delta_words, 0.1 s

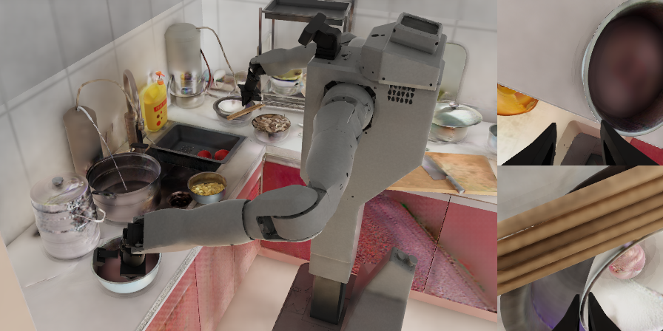R -22 1157 2227, -30 95 1, -88 -27 -39, 7. L -337 1063 1017, -27 92 28, -12 -32 94, 36. Camera 1434, 0 56 83, 100 0 0

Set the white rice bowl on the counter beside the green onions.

R left 1 up 24 away 6 tipaway 0 close 7 L right 0 open 1
